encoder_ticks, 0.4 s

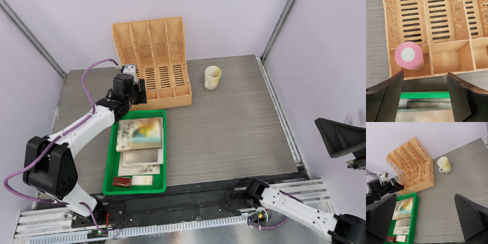R joints 47 36 111 -79 44 35, 87 -359 479, 100 6 -5, 2 -85 -52, 89. L joints -25 103 74 -7 -16 -11, 466 130 145, 82 -8 -56, -10 -100 0, 62. Camera -49 -38 826, 46 -3 -89, -10 -99 -2
2580,2455,3307,1144,2544,2445,89,1761,3216,2893,1967,1861,1924,62

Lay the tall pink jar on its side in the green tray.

2580,2455,3307,1144,2544,2445,89,1779,3212,2922,1979,1798,1909,62
